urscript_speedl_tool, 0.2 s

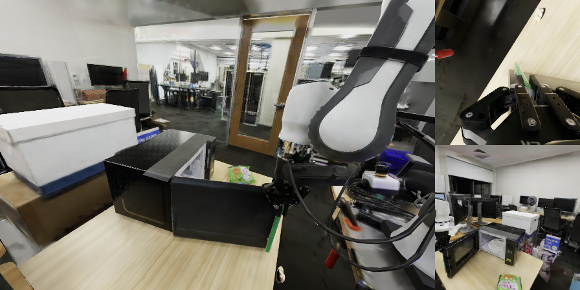R 212 340 339, 2 100 -9, -100 1 -10, 15. Camera 561, 3 40 92, 100 -8 0

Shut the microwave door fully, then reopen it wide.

speedl(in_tool([-0.001, 0.002, 0.000, 0.00, 0.00, 0.00]), a=5)
rq_move(244)
